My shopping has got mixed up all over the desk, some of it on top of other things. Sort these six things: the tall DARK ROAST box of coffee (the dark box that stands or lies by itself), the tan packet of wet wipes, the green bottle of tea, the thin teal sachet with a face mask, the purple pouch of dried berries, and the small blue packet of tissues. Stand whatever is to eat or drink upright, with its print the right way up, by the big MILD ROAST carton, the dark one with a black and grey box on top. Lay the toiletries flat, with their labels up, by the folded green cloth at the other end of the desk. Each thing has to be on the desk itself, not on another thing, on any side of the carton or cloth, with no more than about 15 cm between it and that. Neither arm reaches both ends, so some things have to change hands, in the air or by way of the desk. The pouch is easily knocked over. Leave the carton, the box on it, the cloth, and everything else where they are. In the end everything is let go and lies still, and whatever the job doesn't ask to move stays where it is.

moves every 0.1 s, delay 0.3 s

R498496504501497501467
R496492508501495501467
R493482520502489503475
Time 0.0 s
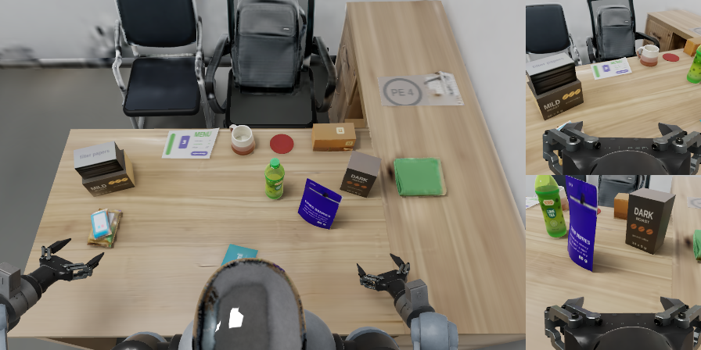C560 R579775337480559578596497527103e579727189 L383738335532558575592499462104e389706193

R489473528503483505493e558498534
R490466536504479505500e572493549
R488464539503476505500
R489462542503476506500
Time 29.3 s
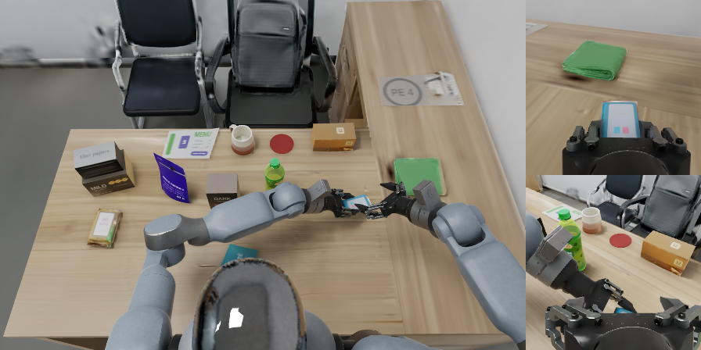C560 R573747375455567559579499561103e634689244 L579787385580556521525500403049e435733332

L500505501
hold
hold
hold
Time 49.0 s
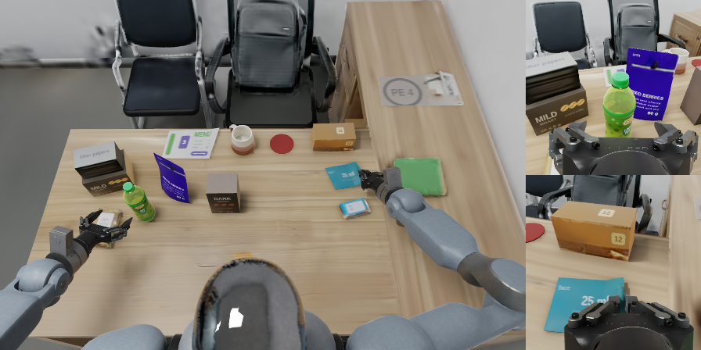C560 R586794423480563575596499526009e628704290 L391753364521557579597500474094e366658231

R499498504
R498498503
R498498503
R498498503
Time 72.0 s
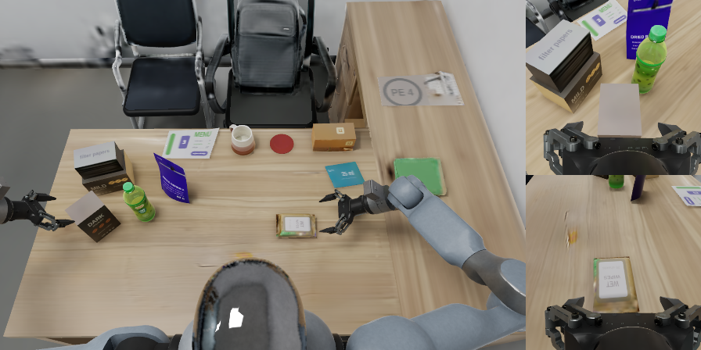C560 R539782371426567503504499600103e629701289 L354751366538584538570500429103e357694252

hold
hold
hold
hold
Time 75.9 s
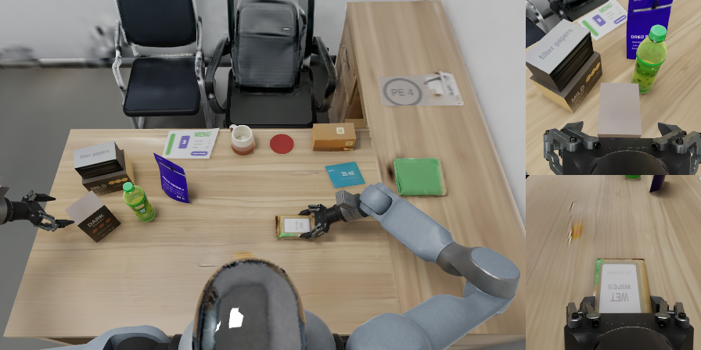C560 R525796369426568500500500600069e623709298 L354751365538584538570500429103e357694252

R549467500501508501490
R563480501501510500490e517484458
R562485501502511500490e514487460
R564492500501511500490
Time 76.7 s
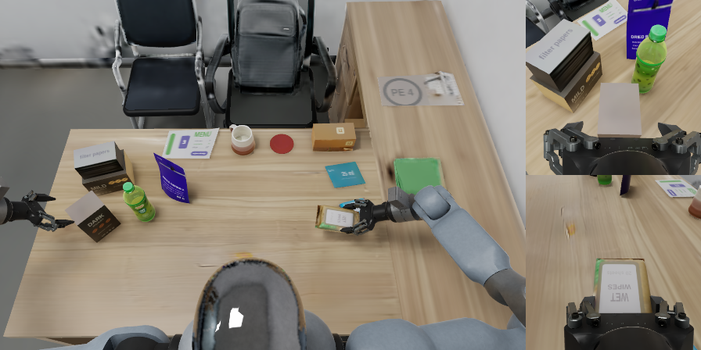C560 R560779368428568515520500598069e633695275 L354751365538584538570500429103e357694252

R568503501500511500490
R568507501500512500490
R568509501501512500490
R556520500501509500490
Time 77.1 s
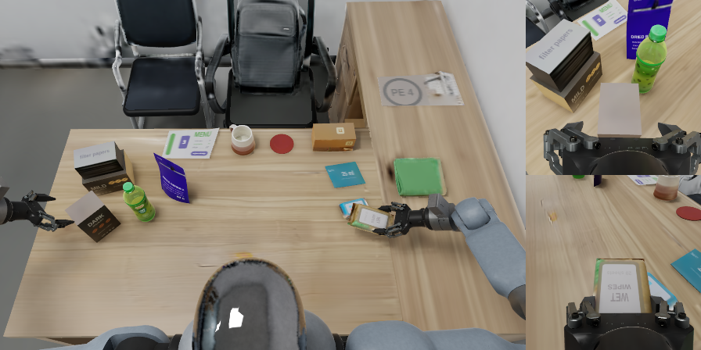C560 R587779367431567526535499594069e635690267 L354751365538584538570500429103e357694252

R545528501501508499490
R523531502500504500490
R510529503e497522509
R502519504e498518505
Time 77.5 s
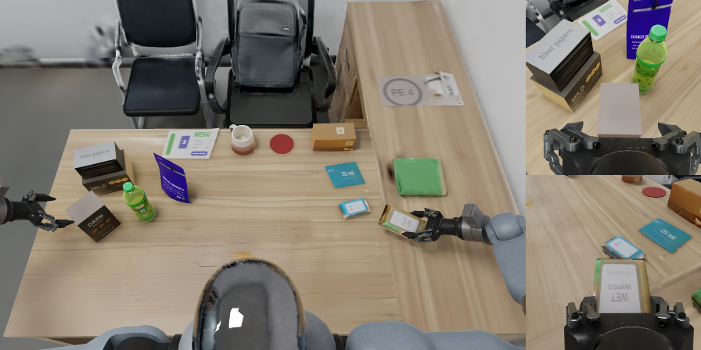C560 R612788367436567536548499588069e635691266 L354751365538584538570500429103e357694252

R501511502
R502502503
R501500503
R501499502
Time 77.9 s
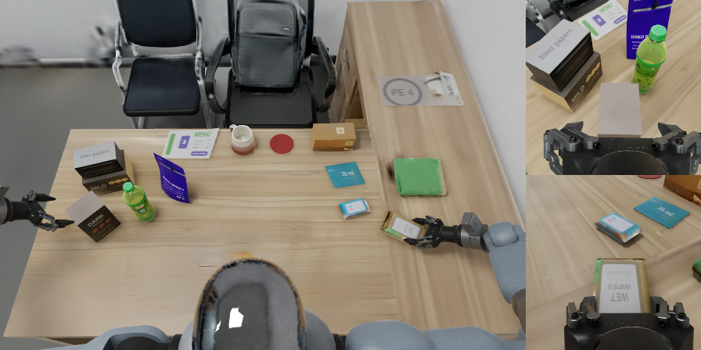C560 R614797366436568536549500587069e634697269 L354751365538584538570500429103e357694252

R501499502
R501499502
R501499502
R501500502
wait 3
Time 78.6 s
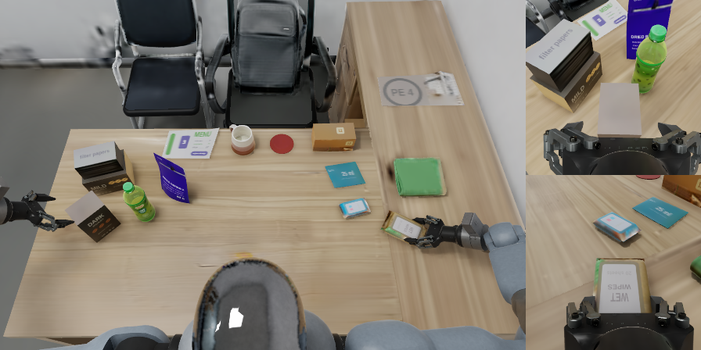C560 R615797367436567537549499587069e634697270 L354751365538584538570500429103e357694252

hold
R499499501500501500533
R499499500500501500533
R499500499500500500528
R500499500500500500511
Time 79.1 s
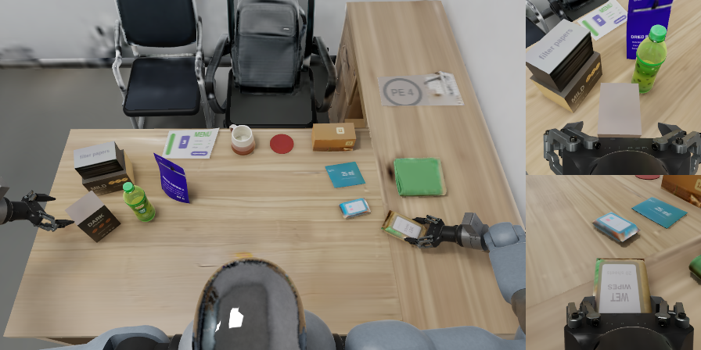C560 R615797368436567538550499587072e634697270 L354751365538584538570500429103e357694252

hold
hold
hold
hold
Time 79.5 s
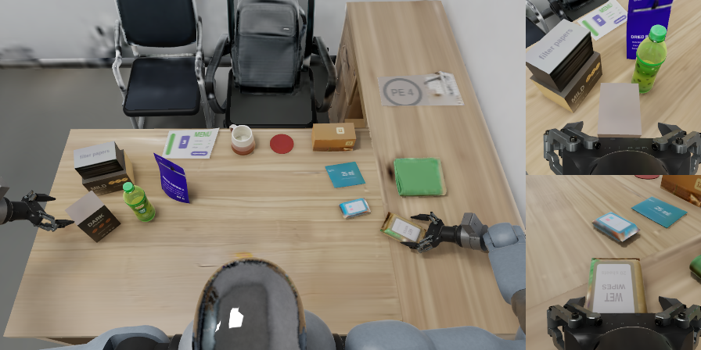C560 R615797367436567537550499587100e634697269 L354751365538584538570500429103e357694252

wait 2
R502494499
R504489498
R510477495
R512467493
R517457492
R518453490
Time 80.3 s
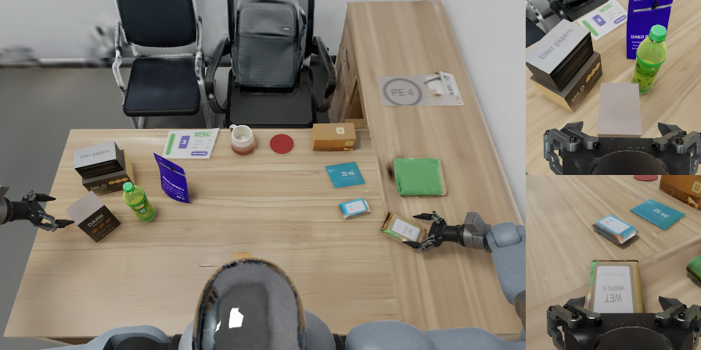C560 R616794366436567537550499587100e634695268 L354751365538584538570500429103e357694252

R518455491
R517458491
R513467493
R512473494
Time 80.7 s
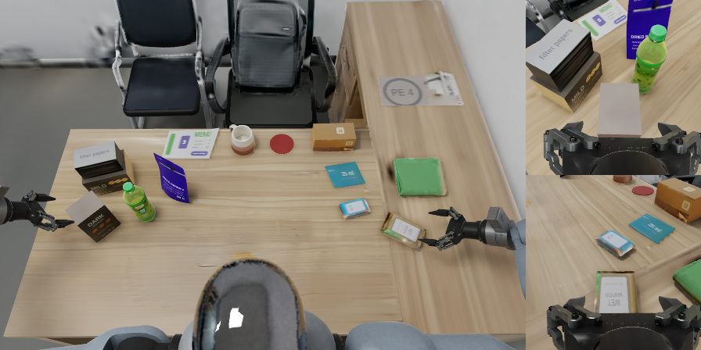C560 R623777362436567537550499586100e635687262 L354751365538584538570500429103e357694252

R508483496
R506489498
R502496499
R501498500
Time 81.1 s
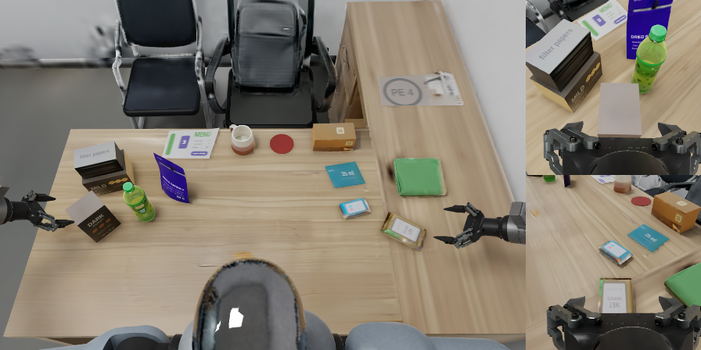C560 R628764359436567537550499587100e635682258 L354751365538584538570500429103e357694252

hold
hold
hold
hold
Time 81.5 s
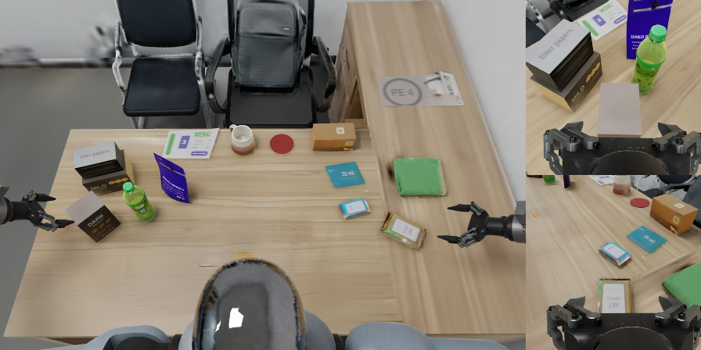C560 R629762359436567538550499587100e635681257 L354751365538584538570500429103e357694252

hold
hold
hold
hold
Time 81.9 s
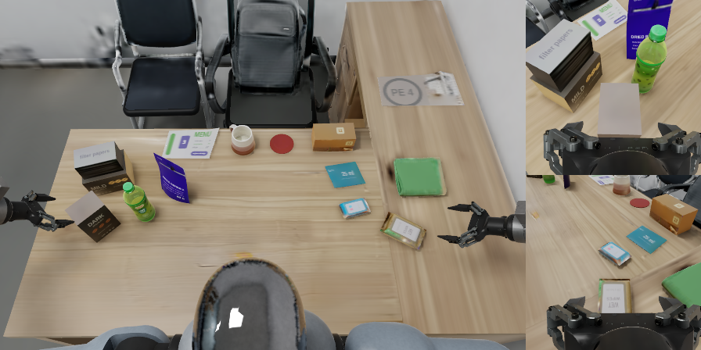C560 R629762359436567538550499587100e635681257 L354751365538584538570500429103e357694252

hold
hold
hold
hold
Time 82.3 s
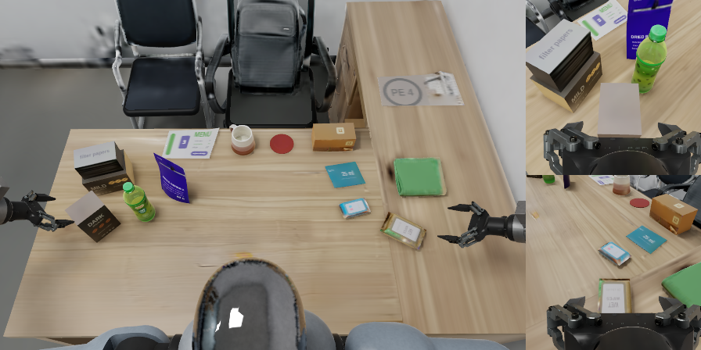C560 R630762359436567538550499587100e635681257 L354751365538584538570500429103e357694252

hold
hold
hold
hold
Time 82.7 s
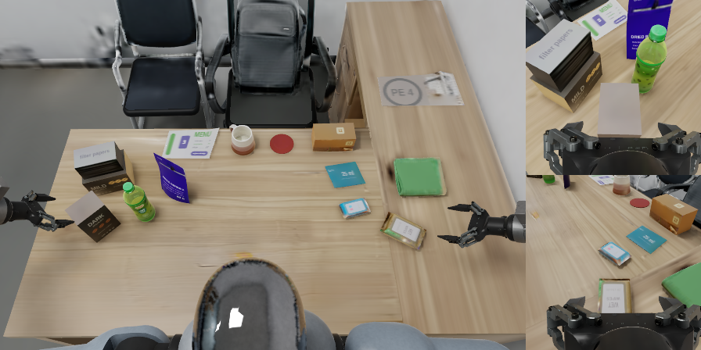C560 R629762359436567538550499587100e635681257 L354751365538584538570500429103e357694252

done
